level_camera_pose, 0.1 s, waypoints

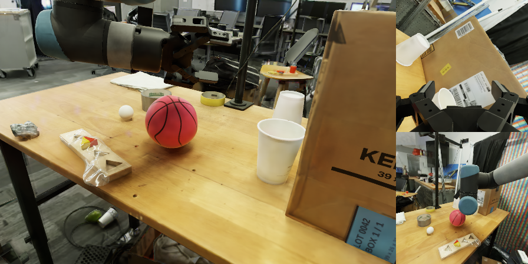R 47 100 501, 99 11 10, 14 -85 -51, 85. Camera 312, 3 44 90, 100 -6 0
R512525375599511510514415449085

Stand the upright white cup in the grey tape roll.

R517542365597522513522450416085
